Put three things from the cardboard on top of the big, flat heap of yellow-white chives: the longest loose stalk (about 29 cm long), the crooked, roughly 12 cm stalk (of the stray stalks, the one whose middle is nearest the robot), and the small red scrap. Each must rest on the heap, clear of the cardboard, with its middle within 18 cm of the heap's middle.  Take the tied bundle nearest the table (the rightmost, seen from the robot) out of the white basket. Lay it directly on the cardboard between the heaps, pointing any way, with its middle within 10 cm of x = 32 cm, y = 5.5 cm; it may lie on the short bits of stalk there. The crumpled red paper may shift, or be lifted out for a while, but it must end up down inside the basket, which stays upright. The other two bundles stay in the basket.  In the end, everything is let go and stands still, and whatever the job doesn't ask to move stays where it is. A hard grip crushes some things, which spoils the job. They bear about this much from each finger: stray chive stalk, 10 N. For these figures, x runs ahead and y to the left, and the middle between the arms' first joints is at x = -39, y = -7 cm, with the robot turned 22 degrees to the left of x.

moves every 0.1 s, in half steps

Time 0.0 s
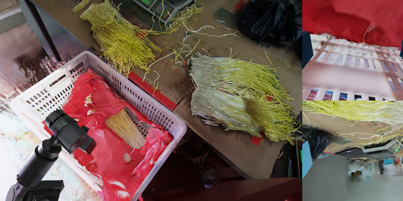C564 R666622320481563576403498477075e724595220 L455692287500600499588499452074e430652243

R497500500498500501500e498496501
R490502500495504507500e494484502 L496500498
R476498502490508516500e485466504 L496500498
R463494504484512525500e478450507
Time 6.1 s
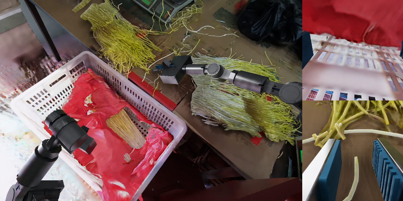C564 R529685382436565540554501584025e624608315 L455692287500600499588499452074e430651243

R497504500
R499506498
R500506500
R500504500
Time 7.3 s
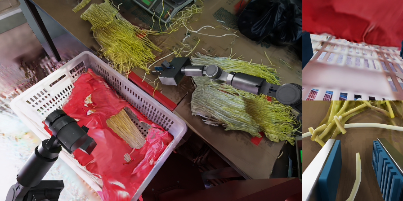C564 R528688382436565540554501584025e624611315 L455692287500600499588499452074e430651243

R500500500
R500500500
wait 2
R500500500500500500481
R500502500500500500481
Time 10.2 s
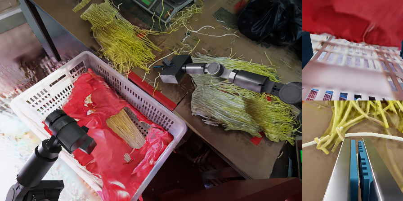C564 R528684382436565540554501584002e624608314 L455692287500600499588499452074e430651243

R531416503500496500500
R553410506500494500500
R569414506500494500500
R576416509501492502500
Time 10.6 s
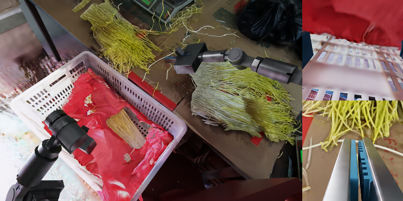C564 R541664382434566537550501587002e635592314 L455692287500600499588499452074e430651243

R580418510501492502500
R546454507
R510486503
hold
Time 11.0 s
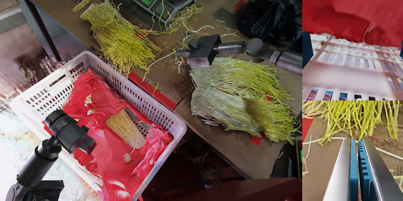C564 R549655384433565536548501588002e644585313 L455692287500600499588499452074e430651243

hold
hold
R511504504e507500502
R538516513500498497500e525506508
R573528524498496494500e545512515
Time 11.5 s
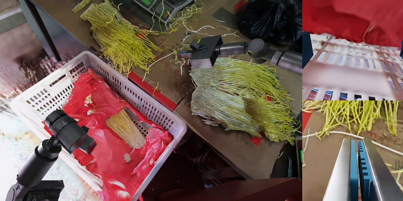C564 R554658384433566534546501589002e648586314 L455692287500600499588499452074e430651243

R606540530496492495500e563518519
R629548530498492497500e579522519
R645550525496492498500e591526515
R653552516496490501500e596530508
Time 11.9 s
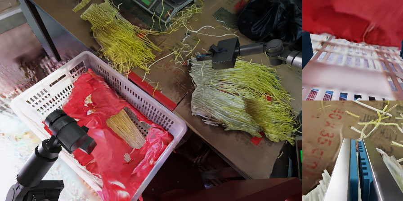C564 R583668390433569527538501592002e665591318 L455692287500600499588499452074e430651243

R653550506497490502500e597530502
R646542496500492503500e592528493
R631534491501494504500e584524487
R611526488502494506500e570520485
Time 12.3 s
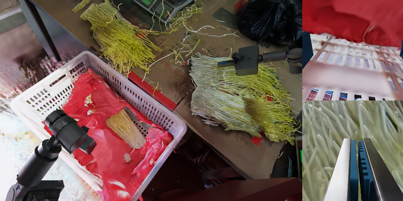C564 R610677390430568523532501595002e682597317 L455692287500600499588499452074e430651243

R581520486504496505500e550516486
R547512491e531508491
R519504498e510504497
hold
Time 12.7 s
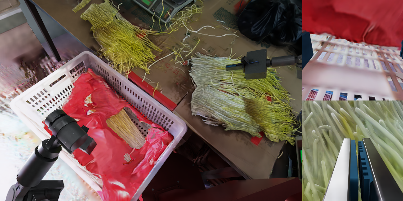C564 R622679388428566524531500595002e690598315 L455692287500600499588499452074e430651243

hold
hold
hold
R500500500500498500522
R500500500500498500522
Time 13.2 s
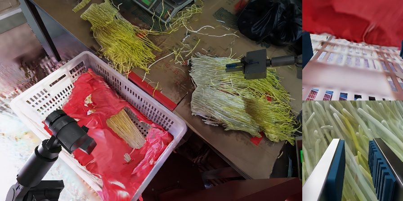C564 R622679388428565523530500595021e690599315 L455692287500600499588499452074e430651243

R500500500500500500505
hold
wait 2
R500478500
R500456500
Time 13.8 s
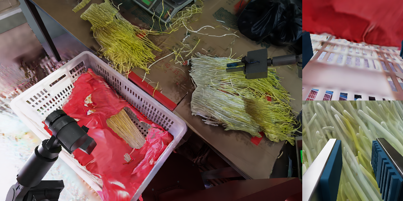C564 R622676388428566523530500595024e689596314 L455692287500600499588499452074e430651243

R483432504500506500532
R468416508499512498532
R448412511498516494509
R433416515498522491500
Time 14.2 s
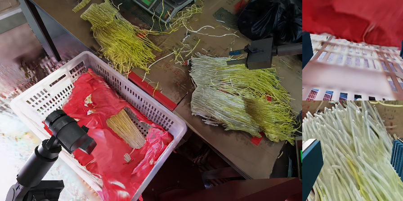C564 R613659390433568529541502591056e684585310 L455692287500600499588499452074e430651243

R424416517499524493500
R423420516498526494500
R432422514498522494500
R440420512499518493500
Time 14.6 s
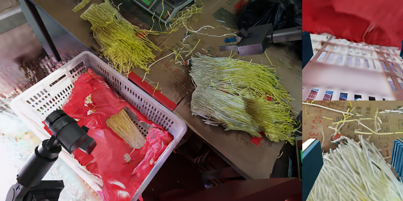C564 R598642393442571539558503582056e669574306 L455692287500600499588499452074e430651243

R468456505499508496500
R492490499
hold
hold
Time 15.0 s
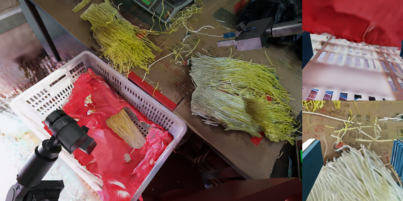C564 R595638393443572540559502581056e662572305 L455692287500600499588499452074e430651243

hold
R489518506502498499500e489508509
R465564523503494495500e464538531
R436618536504488492500e435574557
R414658527504484492500e420604564
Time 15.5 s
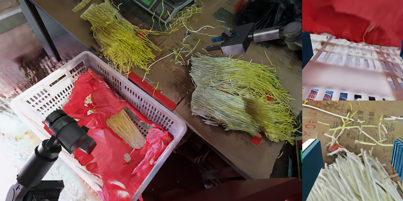C564 R586656399444573538553497585056e654582312 L455692287500600499588499452074e430651243

R406668511502482493500e422616552
R415646496500484497500e433608535
R446596490499490498500e458570518
R479536493e487526506
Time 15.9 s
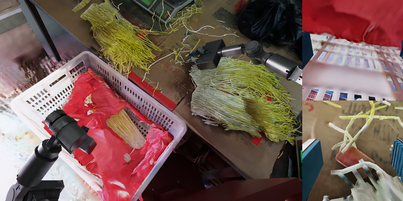C564 R571682398443575533544495589056e642601319 L455692287500600499588499452074e430651243

R496506498
hold
hold
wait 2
R497510502501500502494
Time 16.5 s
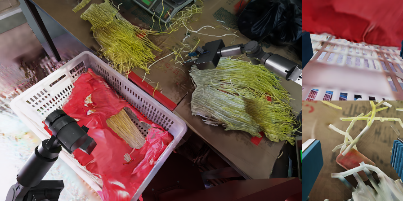C564 R571682399442575534544494589054e642602320 L455692287500600499588499452074e430651243

R492520503503500500494
R497526502
R500528500
R499520498
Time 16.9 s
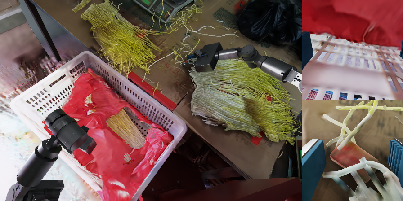C564 R571687399443575534545494589051e642605320 L455692287500600499588499452074e430651243

R500506500498500501464
R500500500500500500464
R500500500500500500478
R500500500500500500478
R500500500500500500478
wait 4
R500478500
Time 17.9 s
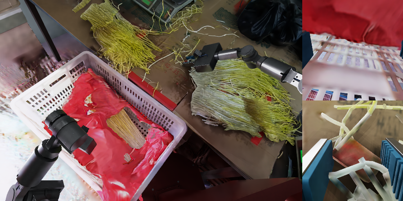C564 R571687399443574534545494589038e642604320 L455692287500600499588499452074e430651243

R500456500
R513432494
R530416489500496500490
R549412484500492500490
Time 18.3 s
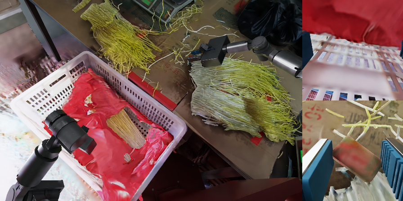C564 R574672397441574532543494590038e645595318 L455692287500600499588499452074e430651243

R564416474500492500490
R539452484
R508486501
hold
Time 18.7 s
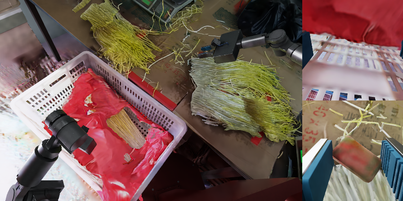C564 R581663395441574531541494591038e652587315 L455692287500600499588499452074e430651243

hold
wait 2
R519504498500498497490e510498500
R567516498501496494490e538492500
R625530493501494492490e573490498
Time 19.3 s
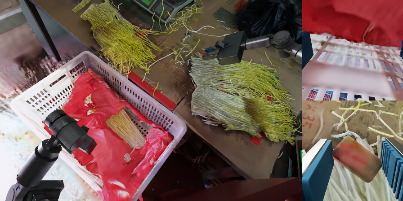C564 R591666394442576530537492592038e658586314 L455692287500600499588499452074e430651243

R663540477499492493490e601488491
R674542456498488494490e616492482
R664542433497486500490e623496471
R638538420497486505490e618502462
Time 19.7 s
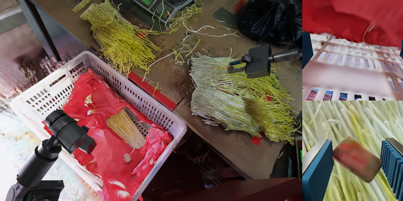C564 R627676383442578523527492596038e681584310 L455692287500600499588499452074e430651243

R606530418497488510490e603506459
R569518430500490510490e578506463
R536508456501494507490e545504477
R512502486e517504492
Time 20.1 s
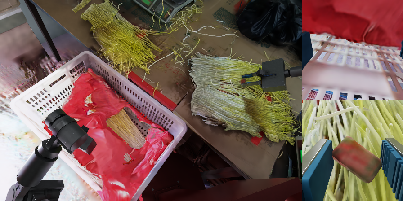C564 R640680370437575519521493598038e696585304 L455692287500600499588499452074e430651243

hold
hold
hold
hold
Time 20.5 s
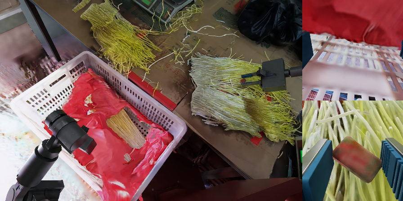C564 R640679370436575519520493598038e696585303 L455692287500600499588499452074e430651243

R500500500500500500518
R500500500500500500518
R501500502500500500506
hold
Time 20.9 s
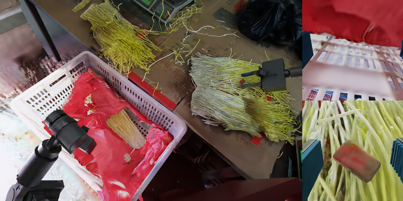C564 R640679370436575519520493598055e696585303 L455692287500600499588499452074e429651242

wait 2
R500478500 L501468494511500491500
R500456500 L500436490522500483500
R509434498500500500519 L498426484525500480500
R515416496500500500519 L498426478525500480500
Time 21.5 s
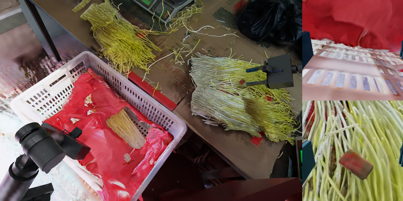C564 R641668369436574518521494598072e697581299 L455679284512598514587496452074e424649235

R526414494 L499428473525498480500
R534416491 L499428470525498480500
R535418490 L499428467525500480500
R537420491 L500426464525500480500
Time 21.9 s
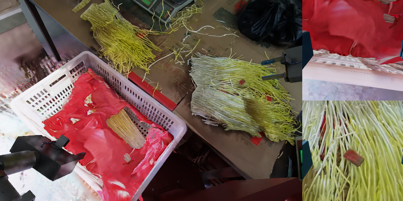C564 R648650367436574518520494598074e698575292 L455663277528591532587491451074e419647224

R538422490 L499426460526500482500
R538424490 L499426457526500482500
R521458494 L500460477515498490500
R504490499 L499492496
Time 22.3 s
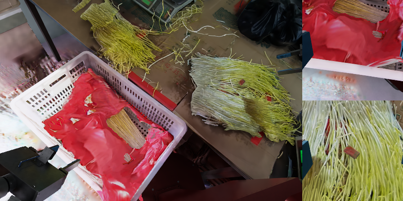C564 R654638366436574519520493598074e699572288 L455651271536582545586490450074e419648218

hold
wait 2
L500500500499498498500e499500496
L496498501498490494500e495496481
L487496503496480488500e490490462
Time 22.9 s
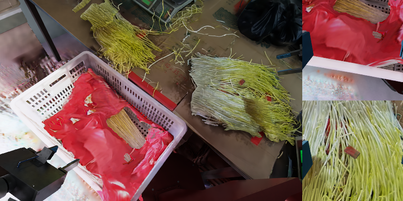C564 R654638366436574518520493598074e699572288 L454651271536582545588486455074e418647215

L481494505493472485500e485480446
L475490510492464483500e482466435
L470484517491458482500e482452430
L466478525492454483500e485434430
